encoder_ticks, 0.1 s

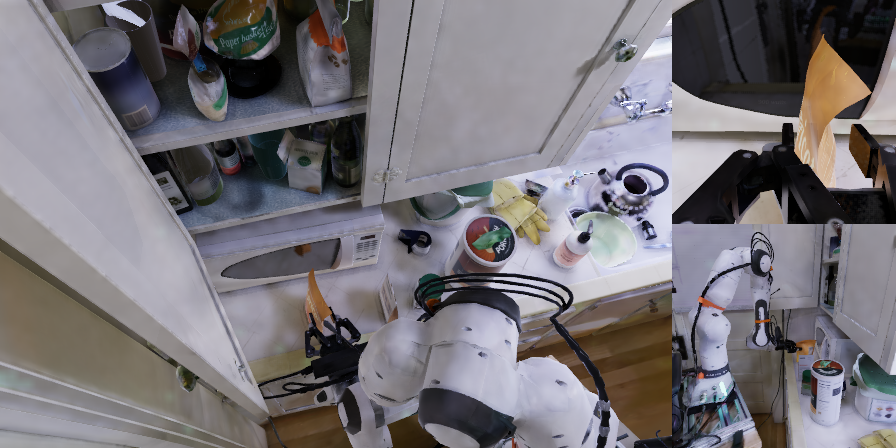R joints 14 29 15 -147 -133 98 -3, 522 103 121, 93 -31 -20, -33 -94 -10, 42. Camera 223 304 1314, 35 -29 -89, -64 -77 0
2211,2373,2221,371,537,3168,2019,42

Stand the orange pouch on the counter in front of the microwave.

2220,2371,2232,361,560,3157,2023,52
